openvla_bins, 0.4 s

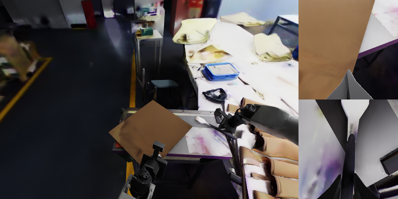R 414 171 860, -31 51 80, 57 -57 59, 17. L 44 266 685, 34 -6 94, 90 30 -31, 0. Base. Camera 742, 0 -72 -69

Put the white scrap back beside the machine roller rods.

119 129 136 132 124 130 0 124 126 129 130 125 129 0 128 128 128
